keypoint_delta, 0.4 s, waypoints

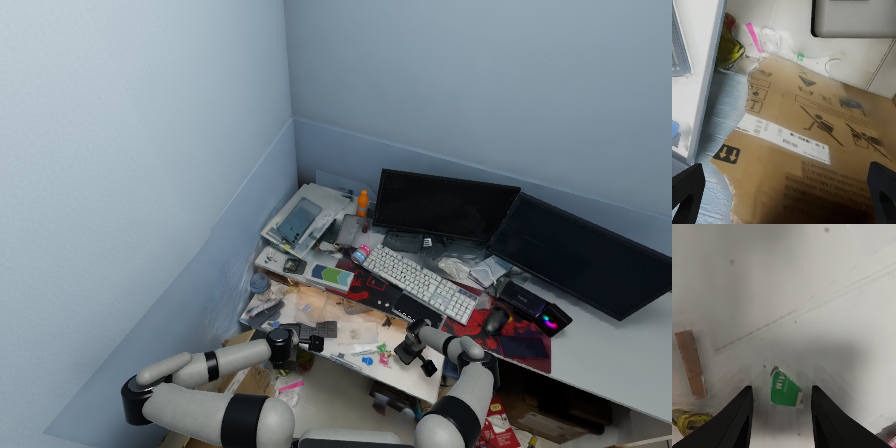R 300 1248 427, 0 100 -1, -79 0 -61, 31. L -114 1058 371, -1 100 1, -4 1 -100, 89. Camera 1259, 2 76 65, 100 -3 0

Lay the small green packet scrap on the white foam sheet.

R497502500490500494513500511 L498499502
